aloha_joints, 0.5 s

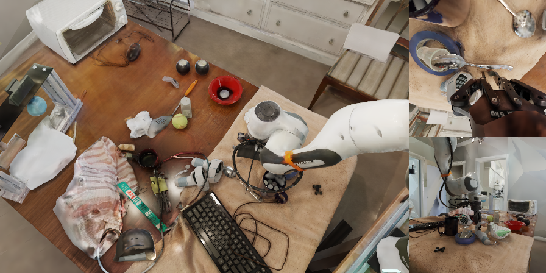R joints 20 31 -10 -117 -9 152 72, 607 85 35, 9 -14 -99, 80 60 -1, 31. Camera 359 546 1046, 35 -30 -89, -65 -76 0
[0.348, 0.541, -0.182, -2.043, -0.156, 2.645, 1.257, 0.35]

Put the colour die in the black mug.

[0.320, 0.584, -0.158, -2.008, -0.117, 2.651, 1.239, 0.34]
